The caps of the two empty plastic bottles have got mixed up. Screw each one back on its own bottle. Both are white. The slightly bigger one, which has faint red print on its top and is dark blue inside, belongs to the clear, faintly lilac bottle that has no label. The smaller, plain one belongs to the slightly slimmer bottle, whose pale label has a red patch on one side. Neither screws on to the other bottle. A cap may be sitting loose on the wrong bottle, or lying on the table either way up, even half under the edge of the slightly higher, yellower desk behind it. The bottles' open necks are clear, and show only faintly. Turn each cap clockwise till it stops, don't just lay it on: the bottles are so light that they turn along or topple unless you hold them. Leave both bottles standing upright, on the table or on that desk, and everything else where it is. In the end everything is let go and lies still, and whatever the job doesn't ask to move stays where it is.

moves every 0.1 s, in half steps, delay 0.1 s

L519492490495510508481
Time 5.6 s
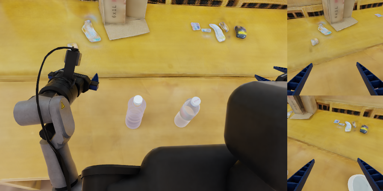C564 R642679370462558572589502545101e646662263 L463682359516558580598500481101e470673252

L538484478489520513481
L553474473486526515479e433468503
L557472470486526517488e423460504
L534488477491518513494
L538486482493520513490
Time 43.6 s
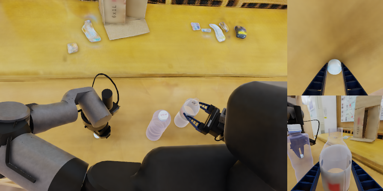C564 R566702337415501553553500585061e655653263 L477739316500600500580500440030e439628284

R500464500 L500478500
R502452500 L500468502
R500448500 L500464504
R500468500 L500478504
R502490500 L502494504
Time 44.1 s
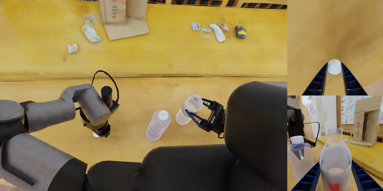C564 R565693337415500552552500585061e659649263 L477733316500600500580500440030e438625283

hold
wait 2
R493500505 L500498500500454500490
R485500511500498500490 L500498500500406500490
R478498514 L498500500500396500490
R478500514500496500490 L496500500500396500490
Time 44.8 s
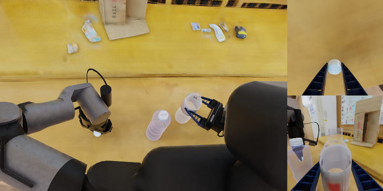C564 R564692338415500552552500585061e658649264 L478733316500600500598500483030e437626282

R472502517500494500490 L496500500500396500490
R468502521502492500490 L498502500500396500490
R464502522502490500490 L498500500500396500490
R461502524500490500490 L500500498500396500490e497524474
R461502526500490500490 L513484509500432500490e501520488
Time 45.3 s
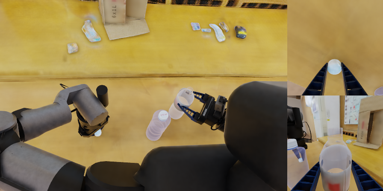C564 R556693343412500547547500588061e654652272 L477733317499600500566500576030e436629278

R461504526502488500490e474498560 L532468519500468498490
R464502522502488500490e476496558 L543454532500478498490
R468502519502490500490 L545452533500482500490
R472500515500492500490 L545452535502484500490
R472502515500492500490 L545450535502486498490
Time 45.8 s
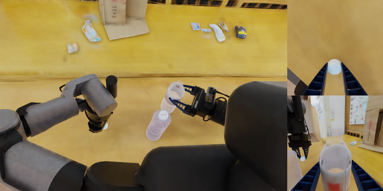C564 R548694349408500539539500592061e648652284 L485724322499600499537501593030e438631281

R472502517502490500490 L545450535502486498490
R472502515502490500490 L545450535502484498490
R474502516500490498490 L545450535500484498490
R475504514500490500490e472490541 L543450536500484500490
R474504516502490500490 L545448537502484500490
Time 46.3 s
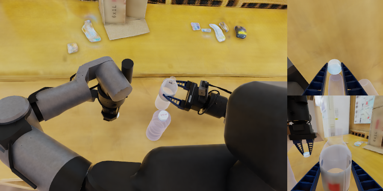C564 R542695354405500532532500595061e642652292 L495711330500600499522501597030e444630290

R475506514502490498490 L545448535502484500490
R475502514502490500490 L545450535500484500490
R475504514500490500490 L545450535500484498490
R479506512500492498490 L545448535502482498490
R483506510500494498490 L543450534502482500490
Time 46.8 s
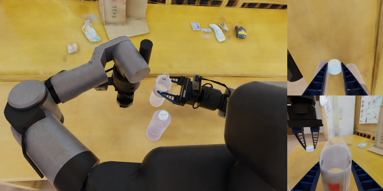C564 R536696358403500524524500597061e633651300 L506698339500600499506501600030e453627300

R485508509 L545450535500484500490
R485508507502496500490 L545448535500484498490e539458536
R487510505e470498517 L545448535502484498490e537450534
R487510505e472498515 L539450534502484502490
R488512501 L541450532500484502490
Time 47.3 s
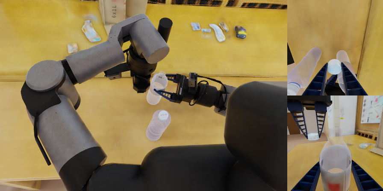C564 R533698360402500521521499598061e626652303 L518684348500600500487500599030e464618309

R490510503 L543450532500484500490
R492510503 L543452530502484498490e544450523
R494506501 L528470519502490498490e525454513
R498508498 L522486518502488502490
R498512498 L528492521500484502490
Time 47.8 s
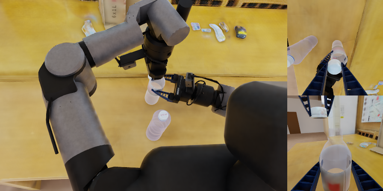C564 R531700361402500521521499598061e622653304 L527675354500600500475500597030e473611314

R498512498 L527494515500490500490
R498508496 L515506512
R498508496 L513516511e516486504
R498508496 L513518509e516484504
R498506496 L507512509
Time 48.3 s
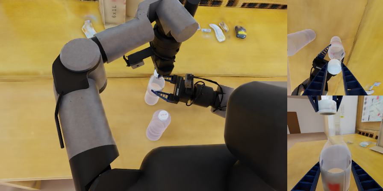C564 R531702361402500521521499598061e620654304 L532676358500600500469500595030e480609316

R498504498 L508510505
R498504498 L508510505
R498504496 L505510507
R498506498 L506508505
R500506498e488500503 L506508505
